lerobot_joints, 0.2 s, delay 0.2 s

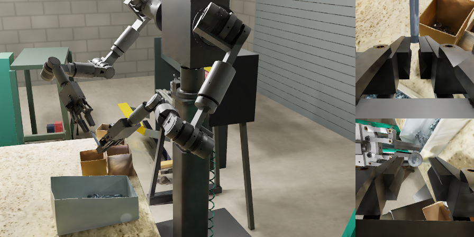R joints 137 -88 -89 -58 60 99 -12, 506 -10 273, -26 72 -64, 52 -45 -72, 29. L joints 55 66 -6 -112 7 59 -52, 473 80 202, 47 -55 -69, -86 -48 -19, 8. Torso joints 212. Base. Camera 758 1610 889, -35 -87 -34, -93 37 0
{"right_j1.pos": 137.1, "right_j2.pos": -87.9, "right_j3.pos": -88.8, "right_j4.pos": -57.6, "right_j5.pos": 59.9, "right_j6.pos": 99.5, "right_j7.pos": -11.5, "right_grip.pos": 40, "left_j1.pos": 55.3, "left_j2.pos": 65.6, "left_j3.pos": -5.5, "left_j4.pos": -112.5, "left_j5.pos": 7.2, "left_j6.pos": 59.1, "left_j7.pos": -52.2, "left_grip.pos": 11, "t1.pos": 212.4, "forward.pos": 0.0, "left.pos": 0.0, "turn_left.pos": 0.0}

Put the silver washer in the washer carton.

{"right_j1.pos": 137.1, "right_j2.pos": -89.4, "right_j3.pos": -89.6, "right_j4.pos": -55.9, "right_j5.pos": 59.0, "right_j6.pos": 97.2, "right_j7.pos": -12.1, "right_grip.pos": 41, "left_j1.pos": 55.2, "left_j2.pos": 65.6, "left_j3.pos": -5.5, "left_j4.pos": -112.5, "left_j5.pos": 7.2, "left_j6.pos": 59.1, "left_j7.pos": -52.2, "left_grip.pos": 0, "t1.pos": 212.4, "forward.pos": 0.0, "left.pos": 0.0, "turn_left.pos": 0.0}
